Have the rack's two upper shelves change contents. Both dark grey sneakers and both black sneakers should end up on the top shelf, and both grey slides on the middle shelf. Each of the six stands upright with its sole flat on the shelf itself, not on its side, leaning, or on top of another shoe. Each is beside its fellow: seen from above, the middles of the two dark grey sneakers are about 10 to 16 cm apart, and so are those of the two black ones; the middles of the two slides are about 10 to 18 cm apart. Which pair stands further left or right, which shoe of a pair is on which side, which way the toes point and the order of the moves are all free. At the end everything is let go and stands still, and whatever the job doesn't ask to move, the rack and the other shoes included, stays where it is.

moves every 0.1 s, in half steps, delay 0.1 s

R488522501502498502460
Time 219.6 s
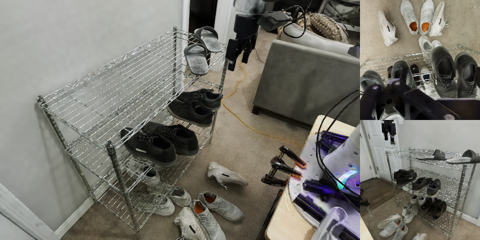C544 R553595414499599490433492426087e642489352

R478544502504498504460
R456584501507492509460
R440616497511488513460
R426642496512486515469
R418654495512484517479
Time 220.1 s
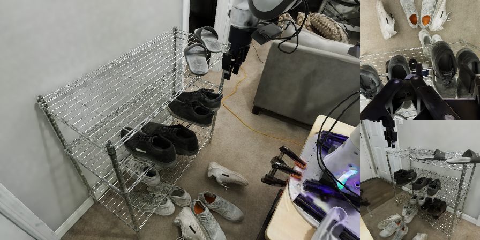C544 R546609415494600495436493423044e635490356

R416658497514484518489
R416658499516486518500
R417660501518488518500
R419660501520490516500
R421660505525492513500
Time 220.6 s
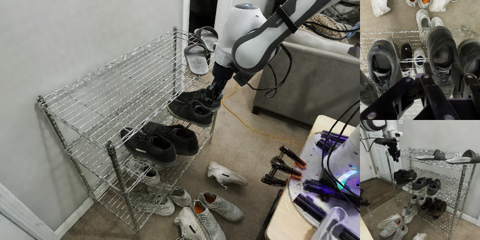C544 R532638414483598505444495418032e615497366

R423660507529494511500
R422652513533496510500
R420644517537496508500
R427616524535496508500
R430590530535494508500
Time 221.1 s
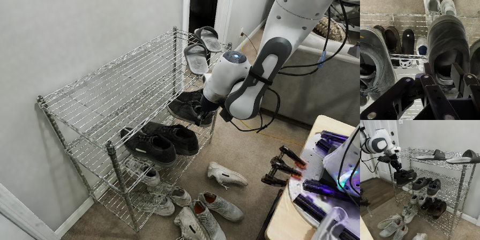C544 R522664413478595522446507416032e590512367

R448552532525496507500
R464524532515500506500
R475504525508502505500
R483494522506502505500
R486492517504502504500
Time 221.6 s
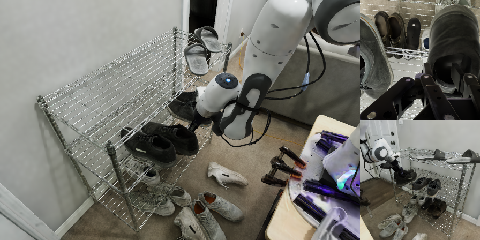C544 R517672416475592530448514416032e578524360

R489494511
R491496507
R496500504
hold
hold
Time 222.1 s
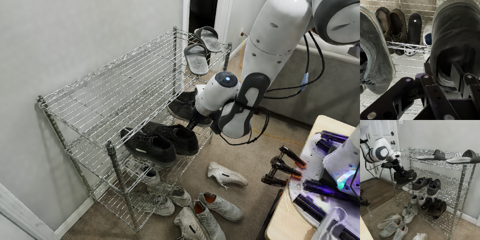C544 R516671418474591532448514416032e578524360

hold
hold
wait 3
R493518505
R487538513
R480560520
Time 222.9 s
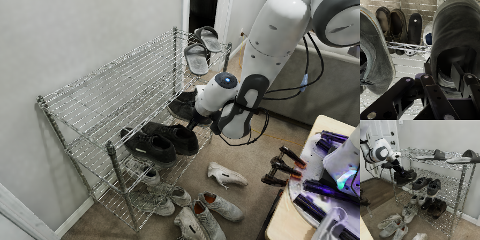C544 R515672418474591532448515416032e577526360

R475578527
R475584529
R473584529
R475570523
R476554517
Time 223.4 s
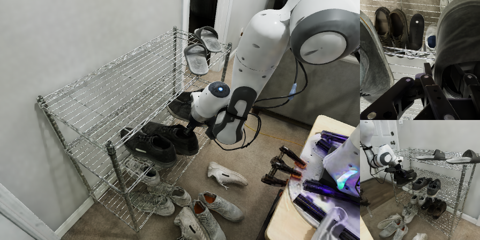C544 R512684422475591533448516416032e572536363

R481534510
R485520504
R490510501
R492506499
R494504499
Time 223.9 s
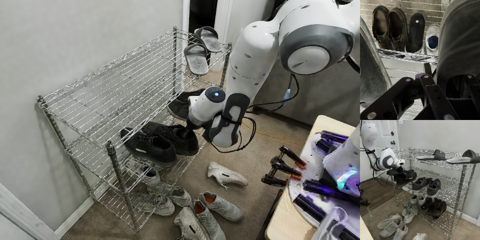C544 R511688424475591534448516416032e570541365

R496504500
R498504500496502502467
R498504500498500502467
R498502500498500500470
R500502498500498500480
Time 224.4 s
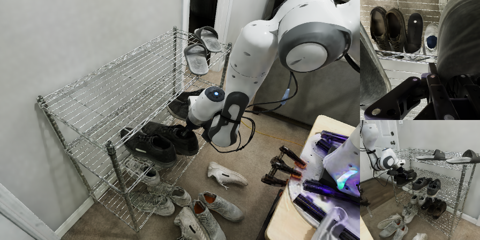C544 R510689424474591532446514417015e570541366

R500500498500498500490
R500500498500498498490
R504488504500498498490
R507474509
R510456517
R515438526
R517440524
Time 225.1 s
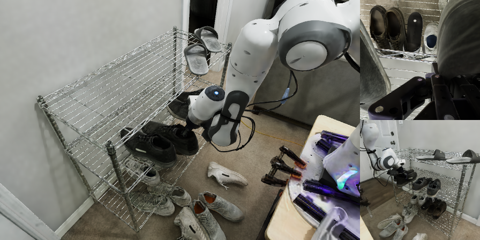C544 R510688425473591532447514416010e570541368

R519450514
R518462504
R517472494
R515476492
R513476491
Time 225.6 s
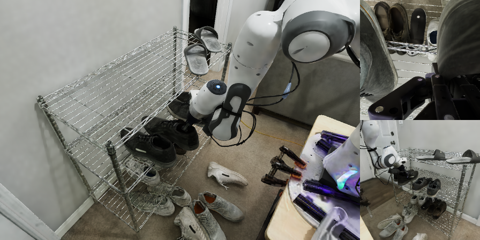C544 R511684428473591532447514416010e572537369

R511476493
R507480495
R504488496
R502496498
hold
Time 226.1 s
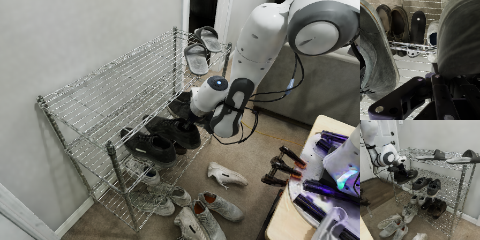C544 R512680427475592531447514417010e574534369

R498506502
R498506504
R497506506
R497504506
R497504506
R497506506
R498506504
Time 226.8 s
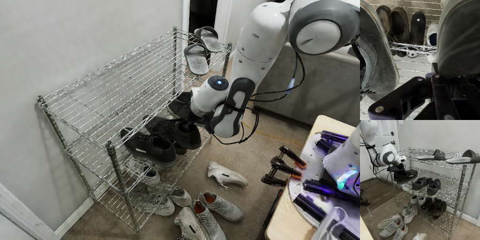C544 R512681427475592531447514416010e574533369

R496506504
R494504503
R494502503
R494500503
R496500502
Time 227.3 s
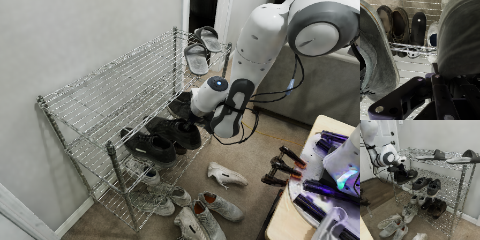C544 R512681427475592532447515416010e574534368

hold
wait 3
R521484490498502500490
R542470481494502495490
R582440469487502489490
R614410454480502480490
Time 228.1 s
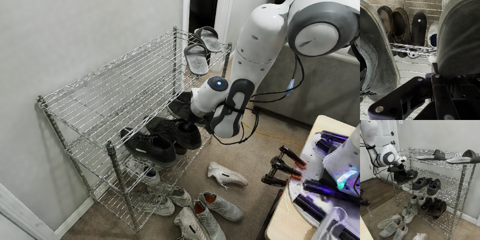C544 R514681427476592531447514417010e576530369

R641382445473502473490
R656360439469500470490
R655344429471498473490
R650336420472496477490
R637330409478494483490
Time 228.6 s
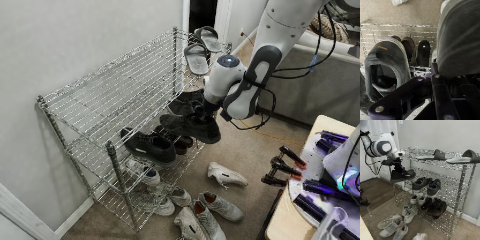C544 R536662421493598519445512418010e595510368

R628328404483494490490
R614326402490492497490
R604324399494494501490
R588324395499496506490
R578322396503496510490
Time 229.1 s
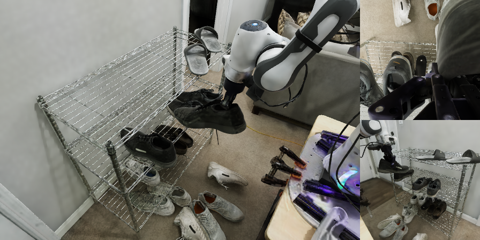C544 R552634408497599514447510416010e629492361

R555324408507496513490
R535328417510496517490
R497352453514500518490
R465378486516502516490
R422422528517504514490
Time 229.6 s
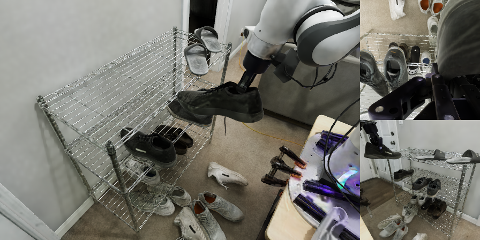C544 R552606396485597518446507416010e658490353

R388456562517506510490
R361488589515508506490
R341514605516508504490
R332534612514508502490
R328546616514508502490
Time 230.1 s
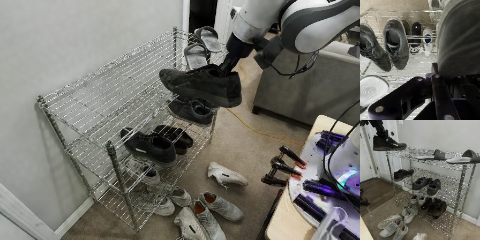C544 R532600407479595525441508420010e646490355

R326550615512508501490
R326548615512506501490
R326548613512506503490
R327546611509506505490
R340546601508506505490
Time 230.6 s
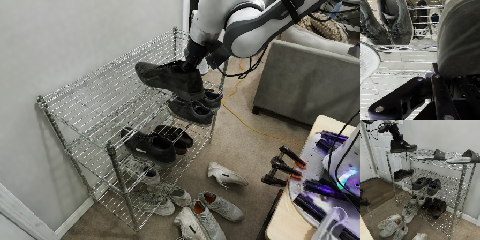C544 R504608427479592532436512424010e615496363

R353544590506506505490
R386542568504504504490
R416542547
R447530526
R468516515
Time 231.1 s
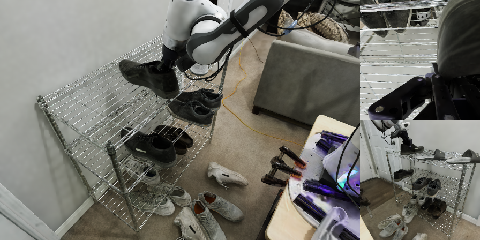C544 R487617438479591536434514426010e596507369

R479504508
R488504503
R490506501
R492506501
R492504501498500502521
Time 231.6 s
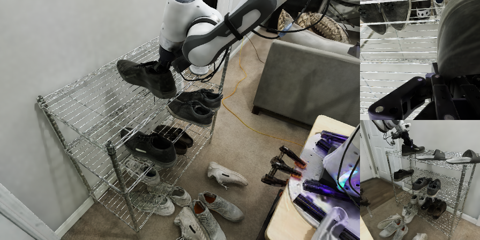C544 R485617439479591537434514426010e594509370

R492504501498500502521
R494502499498500502521
R498504498498500500512
R502506498
R504504498
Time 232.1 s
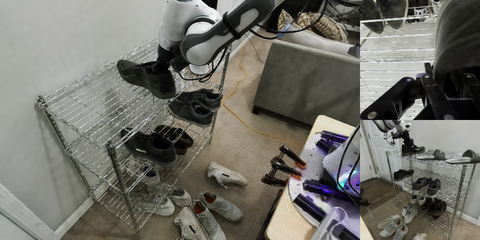C544 R483617439478591536433512427031e594509370

R504502498
R504500498
R504500500
R504500500
R504500500
R504500500
R504500500
R504500498
R504500498
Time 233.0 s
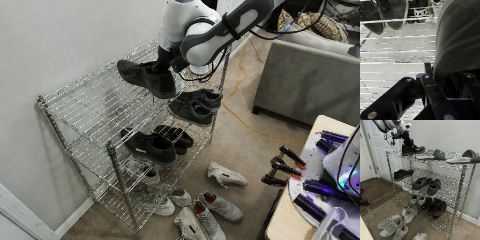C544 R484617439478591535434513426031e595509370

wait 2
R509472491
R514446481
R522404462
R533370443
R552372411496494502500
R569388385494490503500
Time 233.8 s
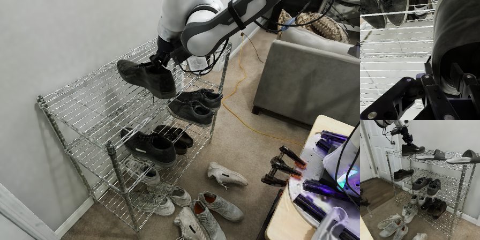C544 R484603435477591536434512426031e601504367

R588436357489484505500
R602476340485480506500
R595528338483480508500
R580562346483480512500
R553604369484484514500
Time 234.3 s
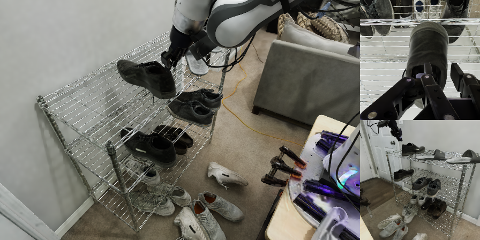C544 R496598410470592525442503419031e615495361

R528630390484486516500
R501650418484490516500
R479662437486494515500
R461670455488496515500
R450676464490496517500
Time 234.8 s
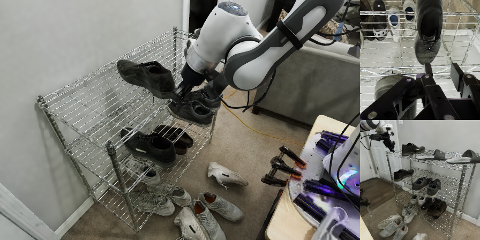C544 R498624393462591513448491415031e609498361

R445678472494494519500
R442680477498494522500
R439674487501492526500
R437672489505490529500
R436646497507492527500
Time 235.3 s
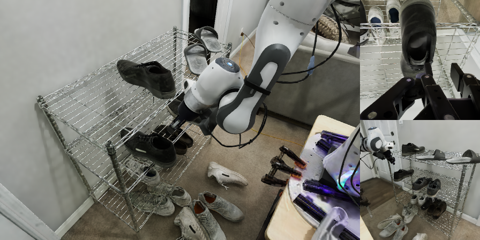C544 R493656388451587510453483413031e587516368

R434620501507494525500
R443574502506496519500
R454534501505498513500
R466508498503498508500
R474492495501498506500
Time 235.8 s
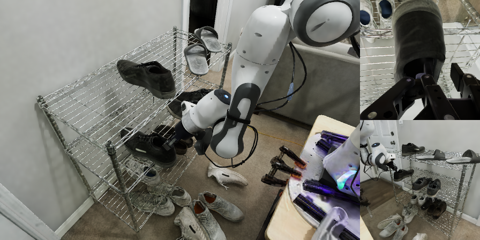C544 R487672389444582511456482412031e575533371

R481490494501498506500
R487494492
R491496491
R495500493
R496502496
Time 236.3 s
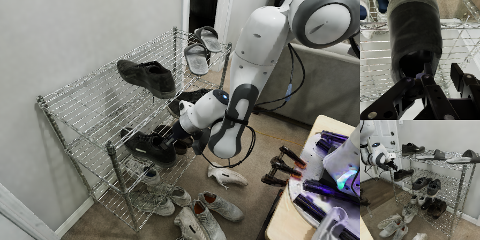C544 R485671388442581511458481411031e574534371

hold
hold
hold
hold
hold
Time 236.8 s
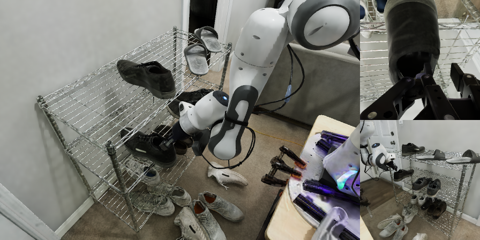C544 R484671389442580511458481411031e573536371

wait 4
R488518503
R473538505
R459558507
R449574508
R447578510
R447576510
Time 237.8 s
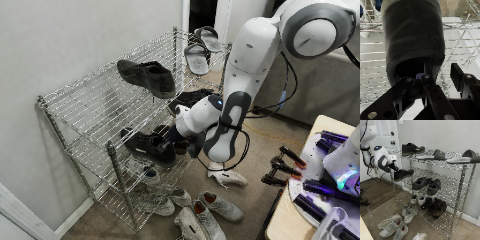C544 R479679389441580511458481411031e571543372

R455562509
R461548508
R473532505
R481520504
R490514503
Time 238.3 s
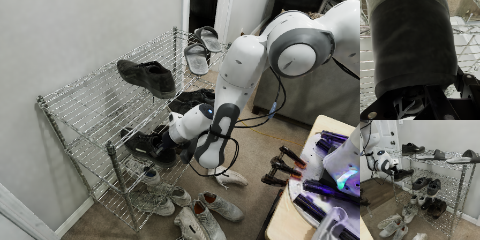C544 R473686391440579511458481411031e568552372

R494510503
R498510502
R500508502
R500508502499500494469
R500508502499500494469
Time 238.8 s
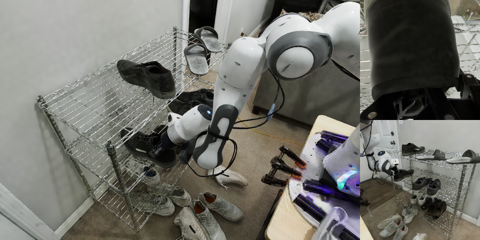C544 R472687391440579511458481411028e568553372

R500506502498500496472
R500504500500500498482
R500502498500500500490
R500502498500500500491
R507488495500500500491
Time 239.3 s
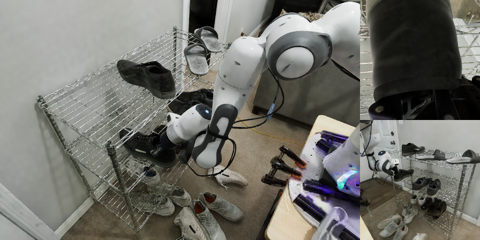C544 R472688391441580511458481411009e568553372

R513476489
R526458481
R537438474
R535438476
R526442485
R519450494
R516460502
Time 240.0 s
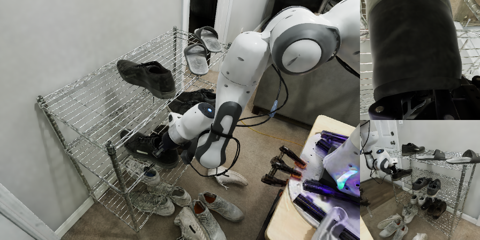C544 R475684387443581510459482411009e568548371

R514466504
R512468503
R510470503
R508478501
R504486498
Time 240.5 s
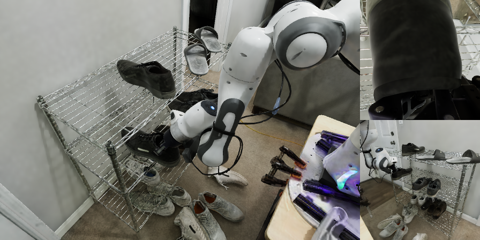C544 R477680388442581511458481411009e569545370

R502496498
hold
R498504500
R496504502
R496504502
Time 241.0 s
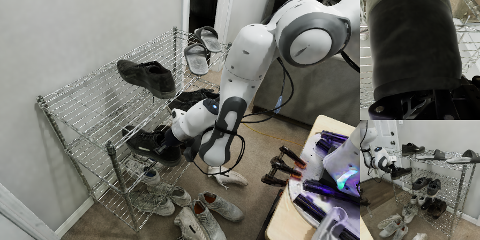C544 R478679387442581511457481411009e570542369

R496504502
R496504502
R496504502
R496504502
R496504502
R511490487498500496491
R529476471497498492491
R561450444494498485491
R589422421490496479491
R612396402487496472491
R629380392485496468491
R637368389485496468491
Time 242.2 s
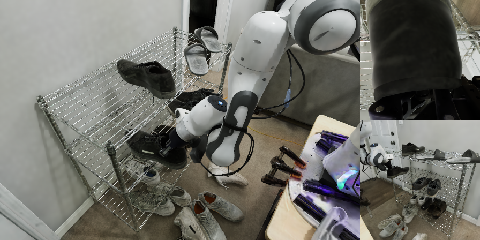C544 R486670376448585506459481411009e576530365

R643364389485498470491
R641360395487498472491
R638358399489498475491
R631350406492500479491
R623346411496500483491
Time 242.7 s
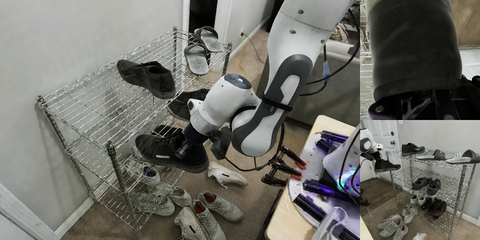C544 R503647357459591499459480411009e597506357

R616340416497500488491
R610336420499500492491
R598332431
R587330441502502498491
R557348472504504500491
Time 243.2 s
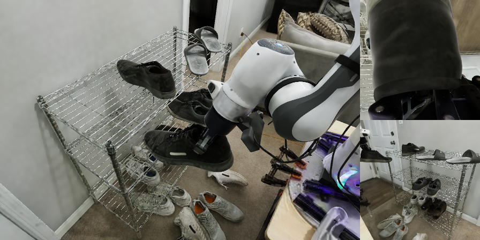C544 R516619342461592496460479411009e627491349

R532366500506506505491
R489404545507506507491
R453434579509506507491
R419470612509506505491
R393494633511504505491
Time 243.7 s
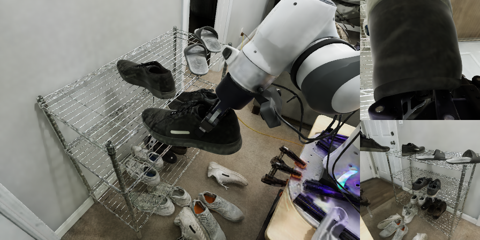C544 R513599346453588500458478412009e642489347

R376516641511502505491
R364532640511500505491
R358544637509500505491
R356548633509498507491
R354548633509498507491
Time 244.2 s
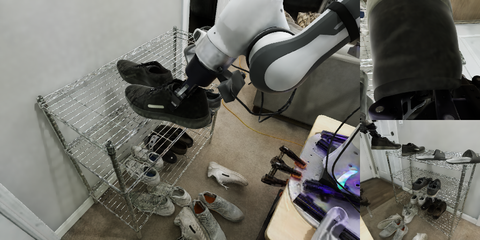C544 R492601371449586506456479413009e624492354

R354546633509498509491
R355544631507498509491
R353544630507500509491
R364544618505500509491
R376542605505500509491
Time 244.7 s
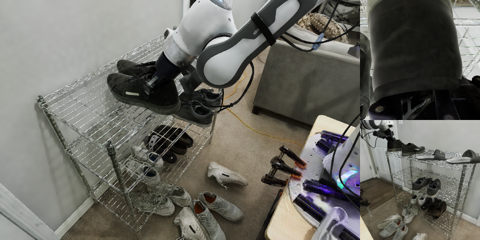C544 R470609394444583510456481412009e603502363

R403542578503498506491
R428542554502498504491
R452530531
R468516517
R479504510
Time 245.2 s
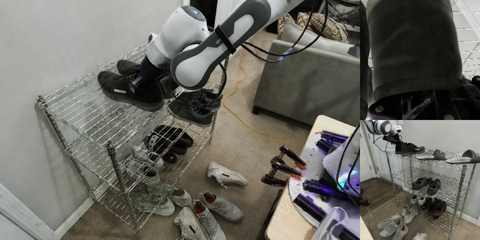C544 R459616404442581512456482412009e591511369

R487504507
R491504505
R491504505
R491502505500496500522
R491502505500496500522
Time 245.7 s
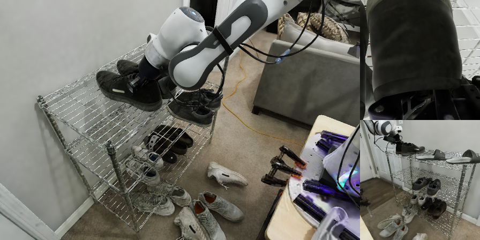C544 R458616404442581512456482412009e591512370

R491502505500496500521
R498508504500498500512
R502512502
R502512500
R502506498
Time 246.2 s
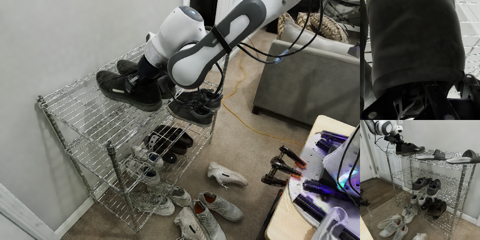C544 R457615405441580512457481412031e590512371

hold
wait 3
R518476498
R533452496
R559412495
R587382492
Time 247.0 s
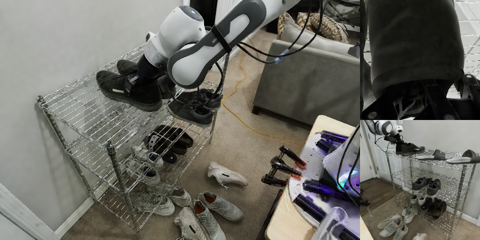C544 R457612405440579512458481412031e593510370

R613382513498510496500
R631398531496518496500
R639436572494532497500
R641470602492544499500
R639500626490552501509
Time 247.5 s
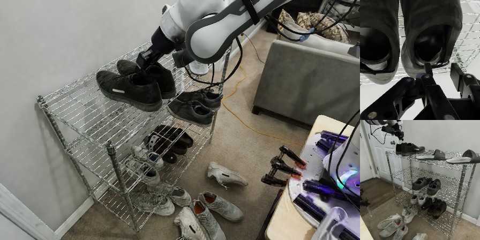C544 R472594415440578519449481416031e606500368

R630512637492556503509
R619518638493558507506
R612520633493558509500
R606522629490560513500
R605524626490560515500
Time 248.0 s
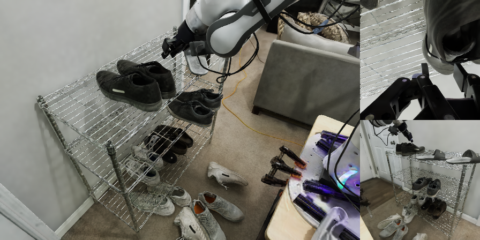C544 R494598445447577536424476440039e610498368

R604526628492562515500
R604530628492562515500
R601526624495564511500
R598524618497564512500
R570522596501552510500
